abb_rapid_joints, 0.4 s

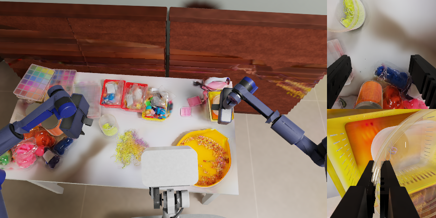R joints 14 66 26 -74 46 83 -37, 617 -283 81, 28 -6 -96, 94 -16 29, 3. L joints -32 59 -17 -91 -80 98 46, 510 330 202, -1 -4 -100, -98 22 0, 50. Camera 79 13 1216, 44 -1 -90, -4 -100 0
T_ROB_R: MoveAbsJ [14.3,66.1,26.4,-73.9,45.7,83.0,-37.2], vmax, fine, tool0;
T_ROB_R: g_MoveTo 3.0;
T_ROB_L: MoveAbsJ [-31.5,58.8,-17.2,-90.6,-79.7,98.1,46.0], vmax, fine, tool0;
T_ROB_L: g_MoveTo 49.6;

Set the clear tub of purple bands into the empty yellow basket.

T_ROB_R: MoveAbsJ [14.1,66.4,26.4,-73.2,45.4,82.6,-37.1], vmax, fine, tool0;
T_ROB_R: g_MoveTo 0.0;
T_ROB_L: g_MoveTo 50.0;
